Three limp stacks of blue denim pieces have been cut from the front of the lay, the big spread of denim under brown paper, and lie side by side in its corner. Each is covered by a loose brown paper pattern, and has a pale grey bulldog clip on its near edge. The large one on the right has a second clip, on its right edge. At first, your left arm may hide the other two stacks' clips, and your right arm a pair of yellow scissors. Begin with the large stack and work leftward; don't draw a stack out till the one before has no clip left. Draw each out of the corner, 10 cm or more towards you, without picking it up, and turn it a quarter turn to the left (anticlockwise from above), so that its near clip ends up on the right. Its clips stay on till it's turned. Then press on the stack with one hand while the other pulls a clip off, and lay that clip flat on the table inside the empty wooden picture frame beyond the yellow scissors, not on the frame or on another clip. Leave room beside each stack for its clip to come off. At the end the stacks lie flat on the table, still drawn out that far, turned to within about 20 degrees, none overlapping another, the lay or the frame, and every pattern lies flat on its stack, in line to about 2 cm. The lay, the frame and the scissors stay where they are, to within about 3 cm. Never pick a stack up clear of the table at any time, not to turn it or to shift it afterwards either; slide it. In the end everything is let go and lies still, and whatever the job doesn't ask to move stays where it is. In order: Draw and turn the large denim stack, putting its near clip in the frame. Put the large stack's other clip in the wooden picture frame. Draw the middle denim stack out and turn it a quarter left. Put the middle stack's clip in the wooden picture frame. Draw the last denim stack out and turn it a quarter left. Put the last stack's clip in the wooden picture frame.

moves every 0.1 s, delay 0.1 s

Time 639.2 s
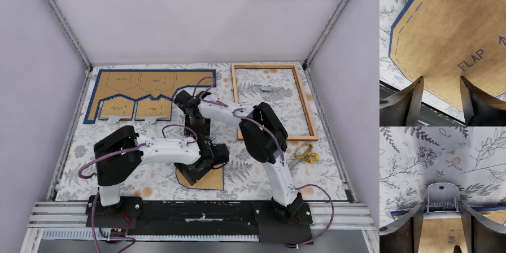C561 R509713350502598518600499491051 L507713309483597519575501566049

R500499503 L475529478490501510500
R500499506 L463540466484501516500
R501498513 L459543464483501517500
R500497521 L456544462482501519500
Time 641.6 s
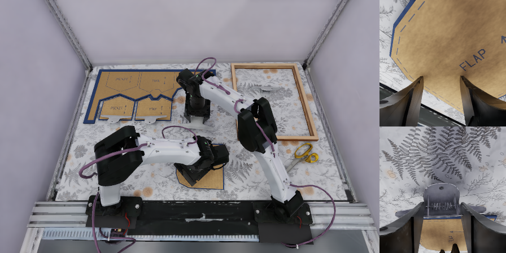C561 R509706368500598518600501493050 L507714309483597519574500567049

R501504499 L499502498
L499502498
L499502498
L499502499
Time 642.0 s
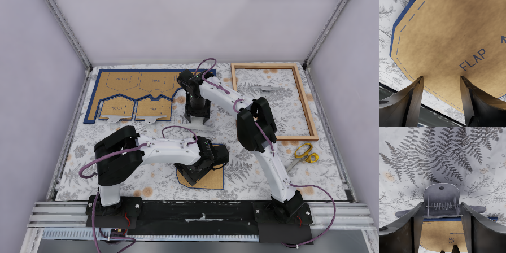C561 R509707368500599517600501492050 L507714309483597519574500567049

L499502499
L499501499
L499501499
L498501499
L499501499
hold
R501493500 L499495500500500501537
R500484501 L499488499500500501538
R507465504 L500470501500500500528
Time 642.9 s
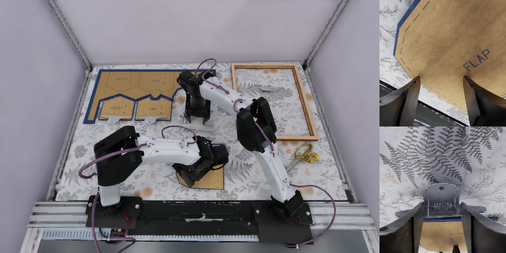C561 R509707368500599517600501492050 L506714308481597517575503567071

R515447508 L503453506
R542455506501499499490 L493443522502505497500
R568470502500498497490 L480437537502510497500
R589487495499497495490 L459450554501517498500
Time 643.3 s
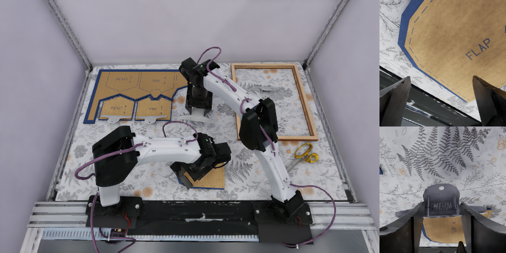C561 R510696372497598520599505490050 L507709308482597516576503565086

R590483501503495498490 L448464568500521499500
R582477509509493502490 L444478571500526500500
R576477512511491503490 L442488568499530501500
R576482511510490502490 L446491566500533500500
